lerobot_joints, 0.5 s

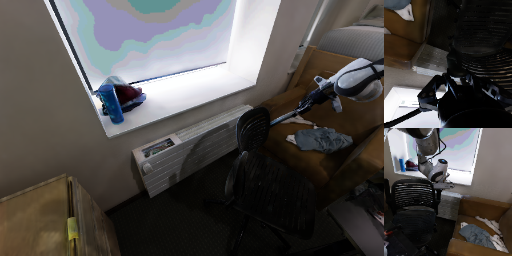R joints -20 33 32 -123 8 170 -49, 631 165 67, 28 33 -90, -71 70 4, 51. Camera 25 890 570, 74 -15 -66, -18 -98 2
{"j1.pos": -20.3, "j2.pos": 32.6, "j3.pos": 32.5, "j4.pos": -122.9, "j5.pos": 8.2, "j6.pos": 170.2, "j7.pos": -49.2, "grip.pos": 58}

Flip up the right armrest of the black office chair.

{"j1.pos": -14.0, "j2.pos": 30.2, "j3.pos": 30.7, "j4.pos": -115.4, "j5.pos": 7.6, "j6.pos": 165.8, "j7.pos": -44.8, "grip.pos": 12}
